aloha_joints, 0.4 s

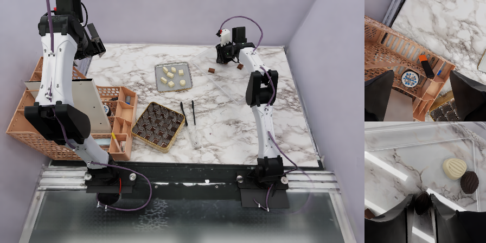R joints 7 157 144 -31 -20 -20, 652 -180 23, 62 42 -66, 57 -82 0, 22. L joints 4 94 110 -68 -16 -20, 373 377 293, 55 33 -77, 52 -86 0, 86. Camera -189 15 839, 48 1 -88, 2 -100 0
[0.074, 1.648, 1.917, -1.187, -0.279, -0.352, 0.99, 0.129, 2.746, 2.507, -0.540, -0.356, -0.345, 0.25]

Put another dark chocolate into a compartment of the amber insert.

[0.074, 1.648, 1.917, -1.187, -0.279, -0.352, 0.99, 0.162, 2.505, 2.272, -0.439, -0.345, -0.356, 0.00]
